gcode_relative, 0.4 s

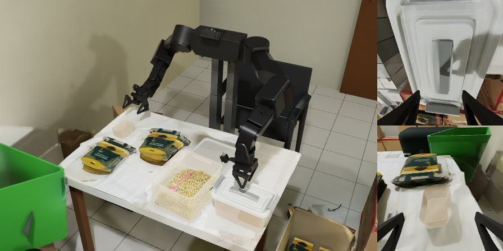R 240 -397 109, 95 -8 -32, -9 -100 0, 99. L 575 393 185, 13 13 -98, -99 6 -12, 58. Camera 1718 748 1263, -73 -39 -56, -47 88 0

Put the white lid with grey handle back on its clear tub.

M2
